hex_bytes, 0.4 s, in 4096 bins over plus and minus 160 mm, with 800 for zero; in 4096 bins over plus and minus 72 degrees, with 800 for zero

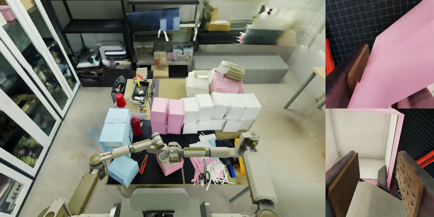R 30 1093 475, -9 98 15, -84 1 -54, 34. L -45 1220 561, 1 100 0, 99 -1 -14, 16. Camera 1301, 0 76 65, 100 0 0

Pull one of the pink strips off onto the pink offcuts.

73392ABA182B77C8699A0800800800800800800D92
